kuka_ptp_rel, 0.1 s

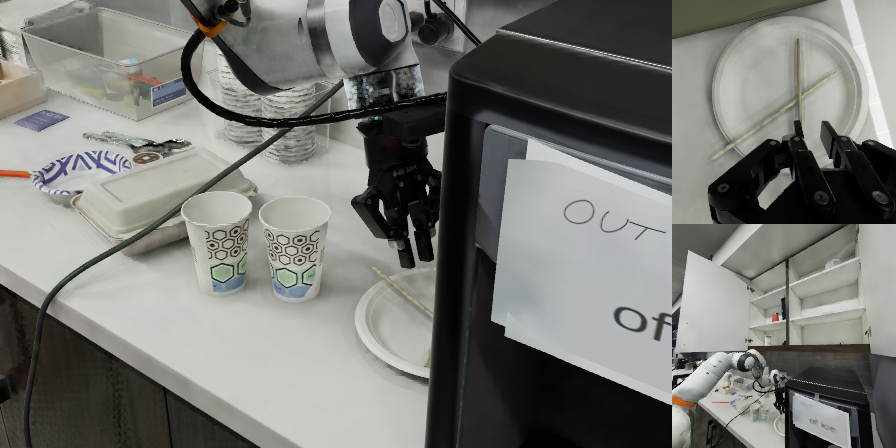R joints 2 41 1 -91 -26 122 -58, 663 -38 90, -9 -36 -93, -97 24 0, 25. Camera -67 -542 636, 66 57 -50, 65 -76 0

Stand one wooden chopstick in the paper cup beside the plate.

PTP_REL {A1 0.01, A2 1.70, A3 -0.11, A4 0.78, A5 -0.34, A6 0.80, A7 0.34}
GRIP(24.5)
